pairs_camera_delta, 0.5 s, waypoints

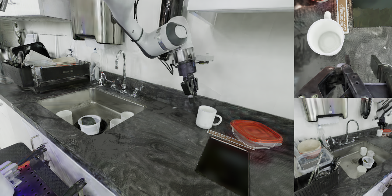R 207 6 641, 25 96 10, -59 23 -78, 36. Camera 360, 8 -93 -37

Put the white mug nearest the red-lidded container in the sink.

position x=+30 y=-2 z=+7 rotation rx=-1.3 ry=-0.9 rz=-4.3 grip=-1
